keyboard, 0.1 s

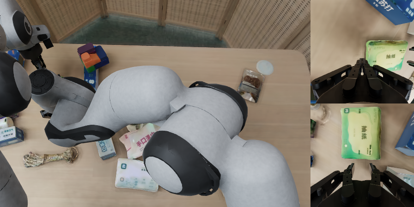R -317 845 312, -15 98 12, 86 7 50, 40. L -416 845 473, 12 96 -26, 49 -28 -82, 1. Camera 895, 3 92 38, 100 -3 0

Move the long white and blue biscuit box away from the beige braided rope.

R> d19 r12 s7 k1 e2 l1 z40 L> r27 x1
